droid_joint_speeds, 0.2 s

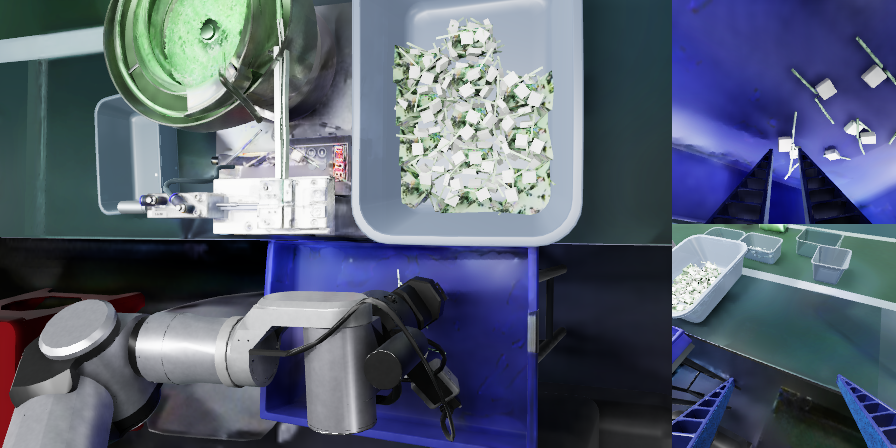R joints 55 -46 -43 -126 -110 47 -146, 231 -410 199, 73 32 -60, 39 -92 -2, 103. L joints -43 34 -74 -115 33 91 146, 215 85 -20, 6 4 -100, -57 82 0, 27. Camera 301 -201 856, 2 41 -91, 1 -91 -41

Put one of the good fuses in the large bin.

[0.00, 0.00, 0.00, 0.00, 0.00, 0.00, 0.00, 0.00, -0.17, 0.03, -0.24, 0.11, 0.08, -0.24, -0.17, 0.75]
